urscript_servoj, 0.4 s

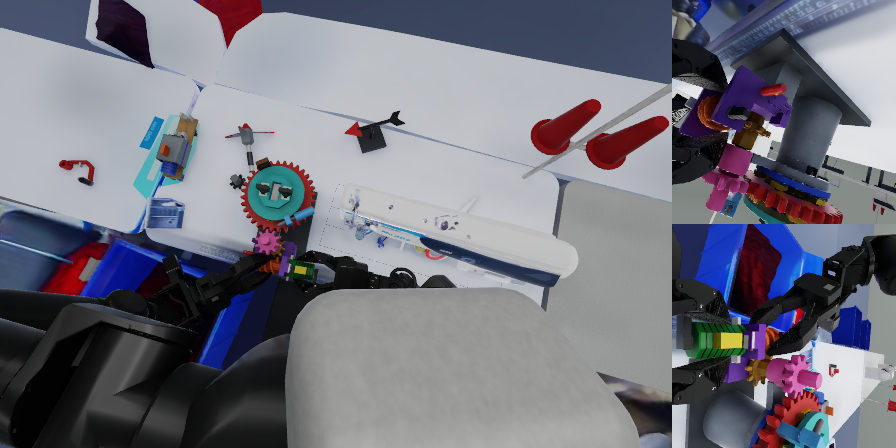R joints -2 -31 57 -126 6 30 37, 177 153 101, -2 86 -50, 100 6 6, 38. L joints 12 89 -73 -120 144 -6 -53, 175 223 94, 68 -67 -31, 44 3 90, 47. Camera 149 58 863, 20 5 -98, 24 -97 0
servoj([-0.0434, -0.5413, 0.9985, -2.2009, 0.1032, 0.5296, 0.6485]) # right
rq_move(151) # right
servoj([0.2044, 1.5469, -1.2821, -2.0879, 2.5123, -0.0968, -0.9165]) # left
rq_move(124) # left

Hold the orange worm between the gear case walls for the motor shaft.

servoj([-0.0454, -0.5310, 1.0062, -2.1962, 0.1101, 0.5339, 0.6459]) # right
rq_move(189) # right
servoj([0.2086, 1.5600, -1.2896, -2.0813, 2.5114, -0.0886, -0.9385]) # left
rq_move(122) # left
